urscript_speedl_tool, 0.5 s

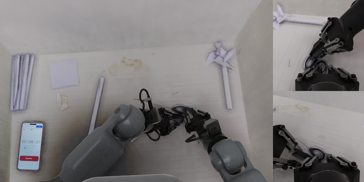R 173 1309 276, -30 74 60, 89 0 45, 16. L 152 1311 236, 64 75 16, 24 0 -97, 15. Camera 1325, 0 97 25, 100 0 0

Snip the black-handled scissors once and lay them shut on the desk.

speedl(in_tool([0.003, -0.001, -0.016, 0.00, 0.00, 0.00]), a=5) # right
rq_move(210) # right
speedl(in_tool([0.005, 0.001, -0.016, 0.02, 0.04, -0.03]), a=5) # left
rq_move(210) # left
